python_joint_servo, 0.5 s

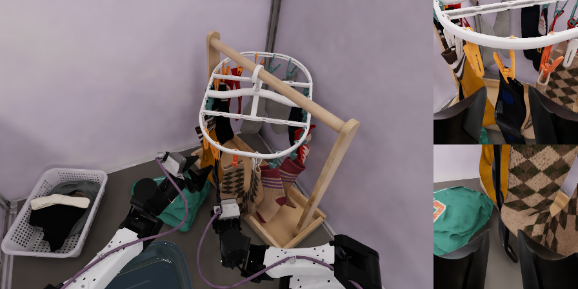R joints 52 62 24 40 67 -4, 289 -197 215, 96 -27 -2, -26 -96 5, 32. L joints -48 107 89 31 16 -3, 366 -160 370, 44 -87 21, -89 -45 0, 51. Camera -121 -16 1013, 62 -24 -74, -38 -93 -1
right.servo_j([0.908, 1.080, 0.414, 0.692, 1.173, -0.076])
right.gripper.move(0.032)
left.servo_j([-0.840, 1.871, 1.556, 0.538, 0.273, -0.053])
left.gripper.move(0.051)

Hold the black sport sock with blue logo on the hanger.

right.servo_j([0.688, 1.295, 0.481, 0.851, 0.931, -0.045])
right.gripper.move(0.031)
left.servo_j([-0.846, 2.015, 1.809, 0.406, 0.266, -0.053])
left.gripper.move(0.044)
